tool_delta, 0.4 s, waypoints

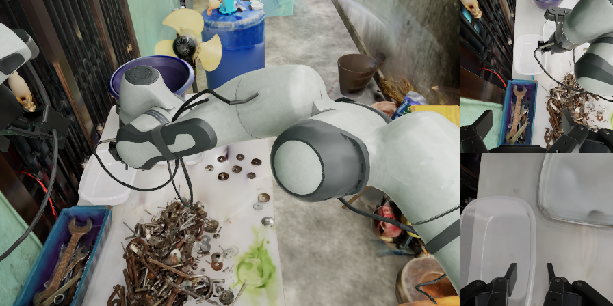R -285 677 705, -27 94 22, 96 25 12, 42. L -332 367 437, -2 89 45, 100 0 4, 88. Camera 753, -2 67 74, 100 3 0

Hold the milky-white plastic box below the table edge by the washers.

R499501530499501503501
